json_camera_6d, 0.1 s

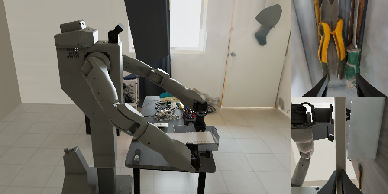R 265 277 1484, 15 -29 94, 0 96 29, 8. L 363 246 1755, 1 89 46, -1 -46 89, 39. Base. Camera 931, 0 -94 -34
{"right": {"position": [0.265, 0.277, 1.484], "rotation": [0.989, 0.045, -0.143, -0.001, 0.956, 0.295], "gripper": 0.008}, "left": {"position": [0.363, 0.246, 1.755], "rotation": [-1.000, 0.010, -0.008, -0.012, -0.457, 0.889], "gripper": 0.039}, "base": [0.000, 0.000, 0.000]}

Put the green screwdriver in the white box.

{"right": {"position": [0.267, 0.277, 1.488], "rotation": [0.989, 0.048, -0.143, -0.004, 0.956, 0.293], "gripper": 0.000}, "left": {"position": [0.362, 0.219, 1.748], "rotation": [-1.000, 0.009, -0.013, -0.015, -0.460, 0.888], "gripper": 0.042}, "base": [0.000, 0.000, 0.000]}
